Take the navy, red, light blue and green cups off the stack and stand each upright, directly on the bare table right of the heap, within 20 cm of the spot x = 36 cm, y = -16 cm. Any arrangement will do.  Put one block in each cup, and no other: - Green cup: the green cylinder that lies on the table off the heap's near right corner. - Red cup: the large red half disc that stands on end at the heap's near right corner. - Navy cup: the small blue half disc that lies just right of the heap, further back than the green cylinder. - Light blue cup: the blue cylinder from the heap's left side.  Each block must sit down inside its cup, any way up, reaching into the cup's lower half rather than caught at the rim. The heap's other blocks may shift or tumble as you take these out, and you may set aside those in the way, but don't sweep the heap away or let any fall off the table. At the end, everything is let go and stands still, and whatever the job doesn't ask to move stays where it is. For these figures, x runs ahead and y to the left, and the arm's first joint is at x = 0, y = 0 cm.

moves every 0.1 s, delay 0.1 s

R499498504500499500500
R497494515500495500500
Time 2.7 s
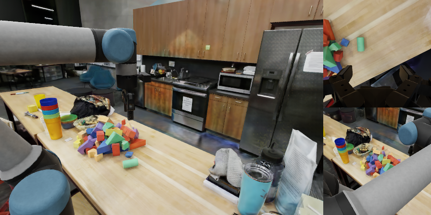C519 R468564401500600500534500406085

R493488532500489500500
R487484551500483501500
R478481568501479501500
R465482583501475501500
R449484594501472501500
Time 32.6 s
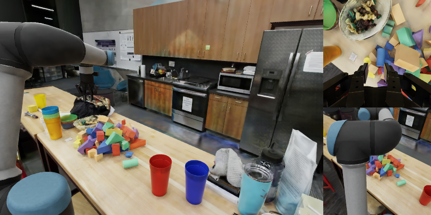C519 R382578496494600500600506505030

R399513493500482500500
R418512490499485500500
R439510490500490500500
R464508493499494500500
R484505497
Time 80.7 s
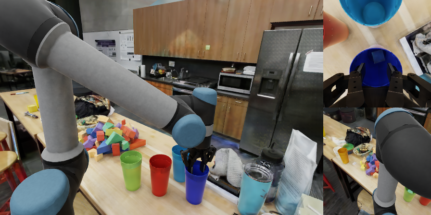C519 R535607377500600500595500530040

hold
hold
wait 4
R500490500
R501480500
R499462501500500500511
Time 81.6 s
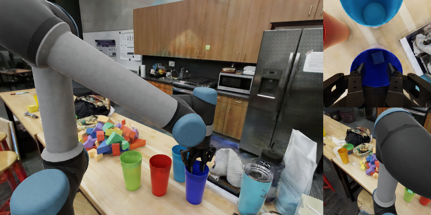C519 R535606377500600500595500530040

R497452502500500500511
R485449509500500499511
R475453515
R471463517
R475468515
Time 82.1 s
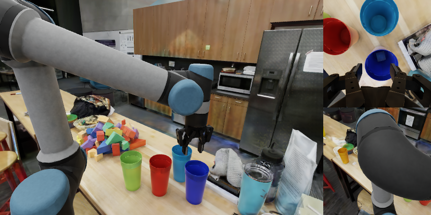C519 R529587381500600500595500530051

R486482508
R494491504
R500498499
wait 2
R497502505
R488510521502501499500
R474521544505502498500
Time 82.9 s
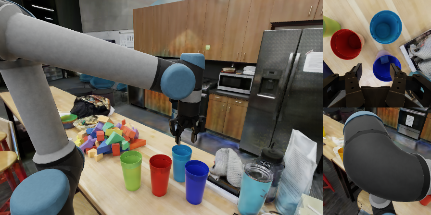C519 R523581385500600500595500530051

R456533564508503498500
R437540576510503498500
R418545579511503499500
R401545575513503501500
R390543565513503504500
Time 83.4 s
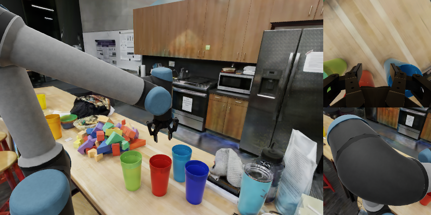C519 R499597415504599514597493525051

R385539550513503506500
R389534534511502507500
R401528519509502507500
R422520509506501507500
R450512503504501505500
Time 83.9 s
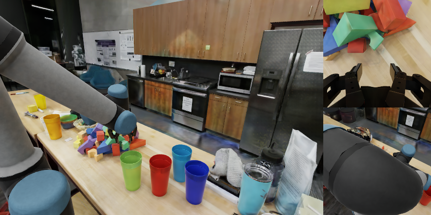C519 R451612433496595531598497520051

R477506500502500503500
R493502499
hold
hold
hold
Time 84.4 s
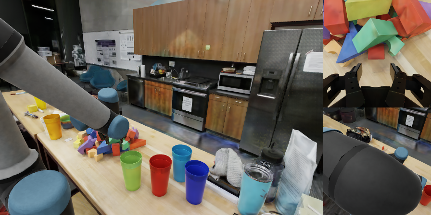C519 R442614434493594534598500520051

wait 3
R500506503500499500492
R499511506500499500492
R499515508500499500492
R499514508
R499512506
R499512506
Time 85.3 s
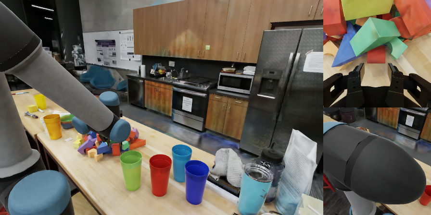C519 R442618436492594534598500521043

R499513507
R499513508
R499511507
R499508506
R500505503500500499460
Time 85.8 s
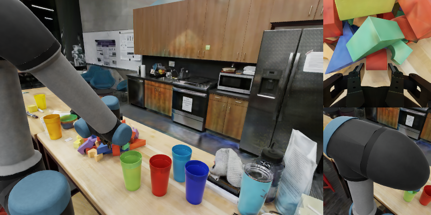C519 R441624439492594534598501521043

R500502502500500499460
R501500501500500500460
R501500501500500500466
R501500501500500500467
R501500501500500500467
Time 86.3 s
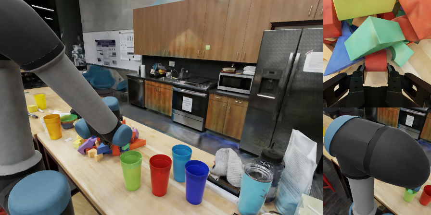C519 R441625439493594534598500521033

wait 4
R502498494
R503497489
R503496485
R504482480
R505468473
R513454469499503500490
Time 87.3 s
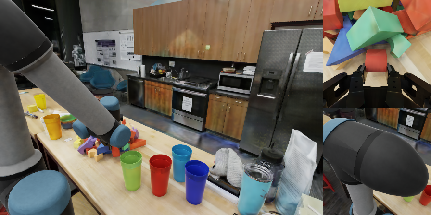C519 R443621434492594533598500521032

R519452468498507500490
R528451470497514501490
R532453472497517501490
R536454474497519501490
R536454473496519501490
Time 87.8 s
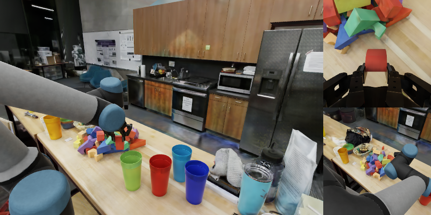C519 R453600420496595531600502505033

R536453473496519501490
R536453473496519502490
R536454473497519501490
R536454473496520502490
R531460476497517501490
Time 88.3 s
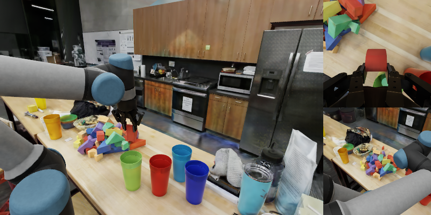C519 R469580408502597525597504475033

R526465480497514501490
R514481488499508500490
R506491495499504500490
hold
hold
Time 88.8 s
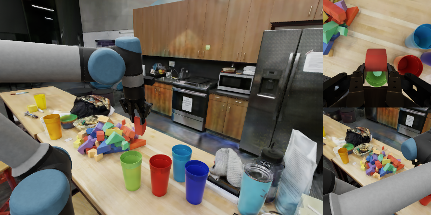C519 R477569402505598521592504460033

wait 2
R516508490498506501490
R549527466493519502490
R575544441488531503490
R566542440488529503490
R534523465493516502490
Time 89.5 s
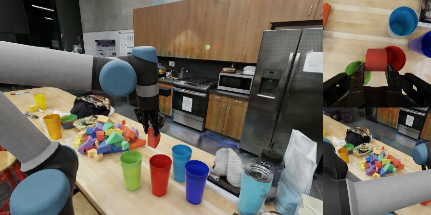C519 R494579389506599511579501439033

R509507489498504501490
hold
hold
hold
hold
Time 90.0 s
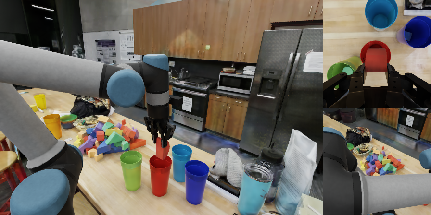C519 R500582384506600506574500433033

R499507500
R499513501
R499518501
R500517501
R499517501
R499517501
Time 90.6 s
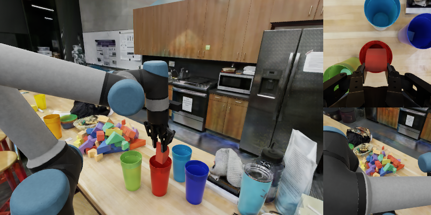C519 R500588384506600506574500433033

R499517501
R500517500
R500517500
R499518500
R499513500
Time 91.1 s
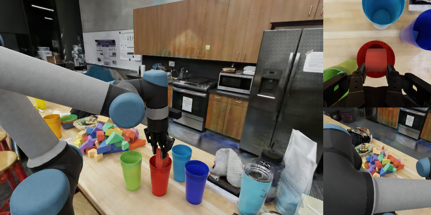C519 R500595384506600506574500433033

R499513500
R500513500
R500512500
R500509500
R500508500
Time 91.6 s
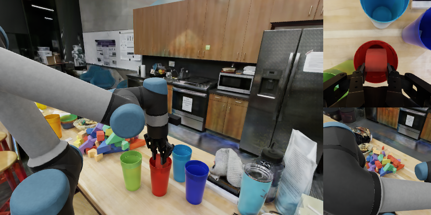C519 R500601384506600506574500433033

R499507500500500500514
R500503500500500500507
R500500500500500500507
hold
hold
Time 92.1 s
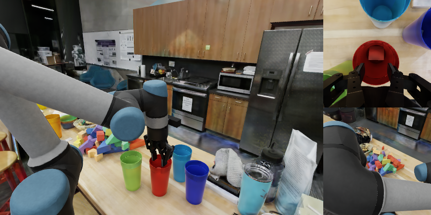C519 R500602384506600506574500432041

hold
hold
hold
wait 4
R500490500500500500511
R500479500500500500511
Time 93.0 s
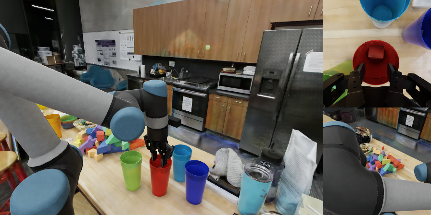C519 R500602384506600506574500433041

R494464506499497498510
R487457512498494496500
R478454521497489493500
R473456525496486492500
R470458528496484491500
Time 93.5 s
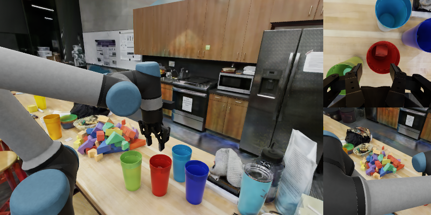C519 R494586388510599504579494439051

R469457528496485492500
R470457527496485492500
R470457527495485491500
R474464523496487492500
R478469520497489493500
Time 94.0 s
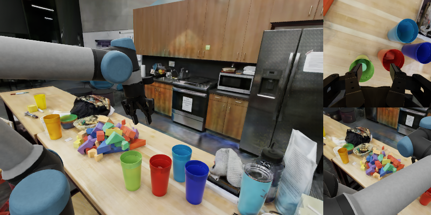C519 R481568401522597501590480461051

R488483511499494497500
R495492506499497499500
R500500500
hold
hold
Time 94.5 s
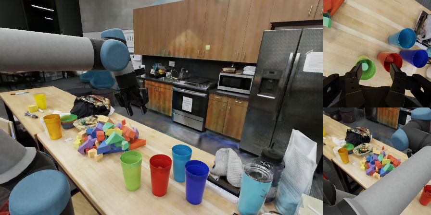C519 R477562405526597501592476468051

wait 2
R499500504
R498500516499498499500
R495501534497495498500
R489503554495491498500
R480508572493489497500
R466515588493486495500
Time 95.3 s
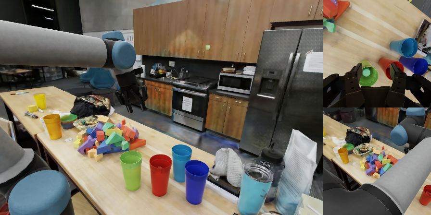C519 R474563418528596499593473476051

R450524599493485493500
R430533605493483492500
R411543604494483491500
R392552597495482490500
R426537559498488493500
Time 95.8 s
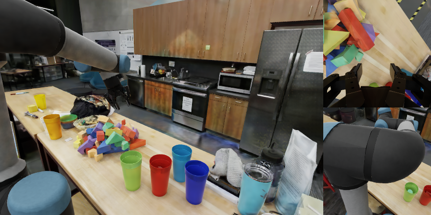C519 R446576462539592497592461502051

R419540549499488493500
R410545542500488492500
R377560548500484490500
R392555531500487492500
R415544517501490494500
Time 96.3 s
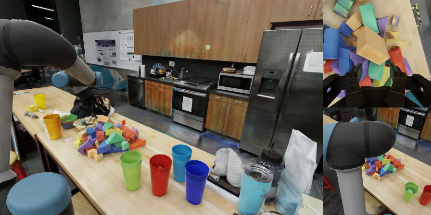C519 R408595483550587503585450520051

R446529508501494496500
R475513503501497498500
R493504502
hold
hold
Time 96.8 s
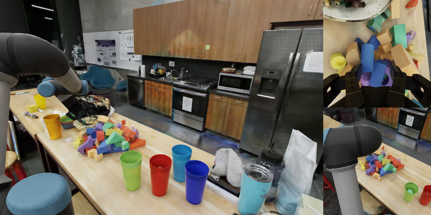C519 R385607487554584509579446527051

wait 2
R500506500500500500492
R500512500500500500492
R500517499500500500492
R500518499
R500518499499501500500
R500518499
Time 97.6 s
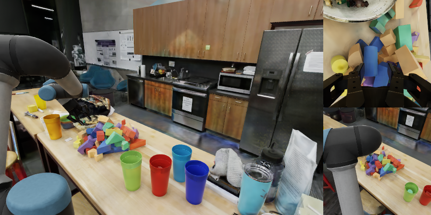C519 R385612488554584510579446527043

R500513499
R503511496
R506511493
R509514490
R509513491
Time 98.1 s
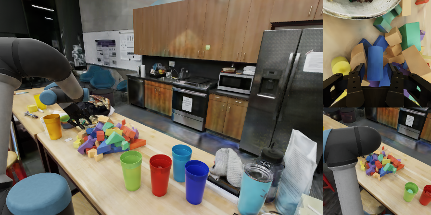C519 R385618486554584508580446527043

R508509493
R507506493
R508504493
R506502495500501500460
R504499498500501500460
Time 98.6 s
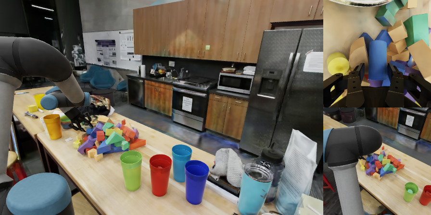C519 R388623483554584508580446527042

R502497499500500500460
R502498499500500500468
R502498500500500500469
R501498500500501500469
R501499500500500500470
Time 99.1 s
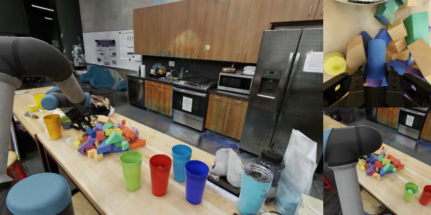C519 R389623483554584508580446527030

hold
hold
hold
hold
R496493503
R491487505
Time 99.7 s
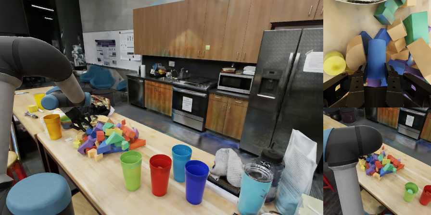C519 R389622483554584508580446527030

R486472508
R483462509
R491452504497501501490
R499449498494501502490
R517451488489503504490
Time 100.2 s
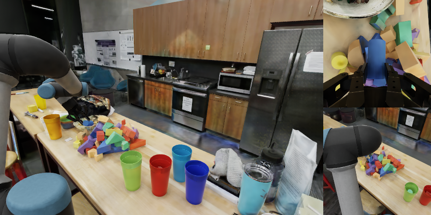C519 R385608485554584506580447527030

R527454483486504505490
R536458479483505506490
R535458479483504506490
R535458479483504506490
R535458479484504505490
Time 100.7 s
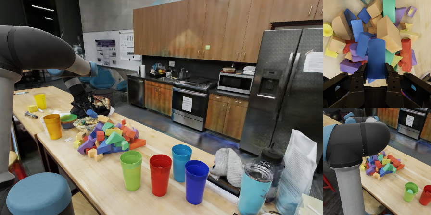C519 R397588477547587482586460533030

R531463482486504505490
R526469485489503504490
R514483492494502502490
R506493497
hold
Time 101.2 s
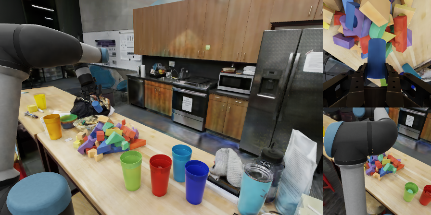C519 R409574471541584465589471535030

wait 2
R507501500499500500490
R528501499497502500490
R560503496495504500490
R591504489492507500490
R615505478490509501490
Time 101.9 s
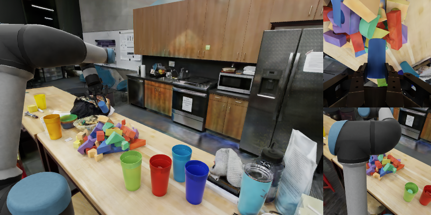C519 R422575470540583461590472533030

R631504465488510502490
R639504449487511503490
R638504433486512504490
R630504420486513506490
R618504410486512508490
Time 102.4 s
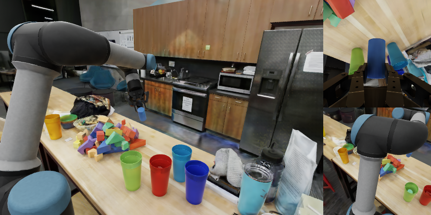C519 R480577450528575440596482522030

R601503407488511509490
R582502409489510509490
R562501420492509508490
R544501436494507507490
R525501459496505505490
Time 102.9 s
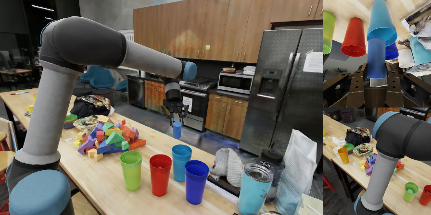C519 R520578412508566425600497507030

R510501481498502502490
R502500494
hold
hold
hold
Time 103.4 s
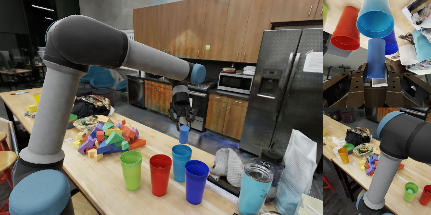C519 R525578404504564423600500505030

hold
R499506499
R499512498
R499517498
R500518498
R500519498
R500518498
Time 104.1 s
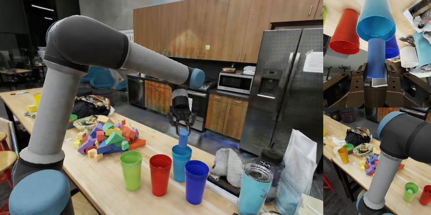C519 R524583403504564424600499505030

R500518499
R500518499
R501519499
R500519499
R501520500
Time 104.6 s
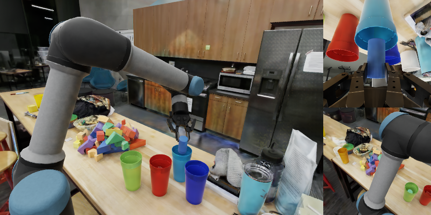C519 R524590403504564424600499505030

R500520500
R500518500
R500518499
R500519500
R500520500
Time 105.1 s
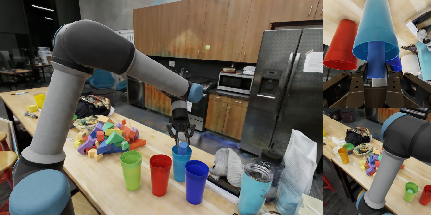C519 R524597403504564424600499505030

R500517500
R499514500
R499509500500500501514
R499506500500500501510
R500504500500500501510
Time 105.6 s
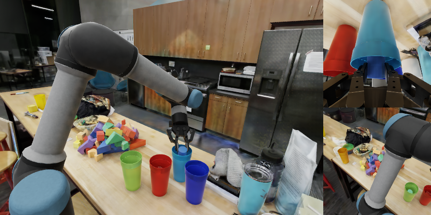C519 R524602403504564424600500505033

R500503500500501500505
R500503500
hold
hold
hold
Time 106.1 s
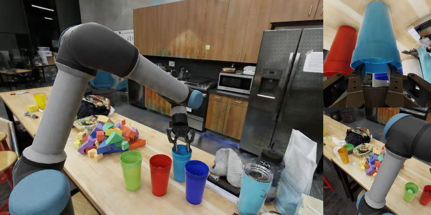C519 R524603403503564424600500504040

hold
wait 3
R500488500500500500540
R500476500500500500540
R497461495505500500540
R493455491510500500531
